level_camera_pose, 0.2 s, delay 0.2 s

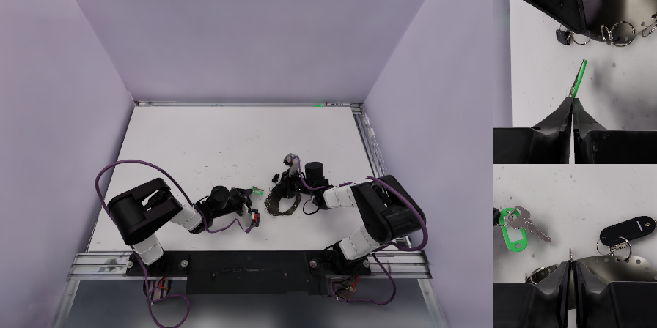R 117 828 386, -75 50 42, 64 42 64, 2. L 19 802 359, 83 37 42, -7 82 -57, 3. Camera 854, 0 86 52, 100 0 0
R529707346425550542564542564002 L505701340583537542493582443003

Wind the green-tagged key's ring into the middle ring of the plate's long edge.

R529707347425550543564542564000 L500695345581528552502587450000
